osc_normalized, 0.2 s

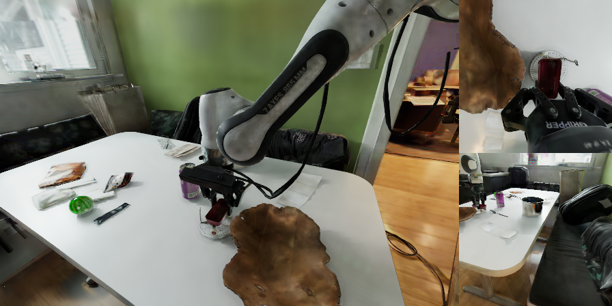R 617 303 43, 0 1 -100, 91 42 0, 49. Camera 245 564 447, 70 -56 -43, -63 -77 -3

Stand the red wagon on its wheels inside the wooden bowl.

[-0.092, -0.015, 0.221, -0.004, -0.002, 0.032, 0.81]
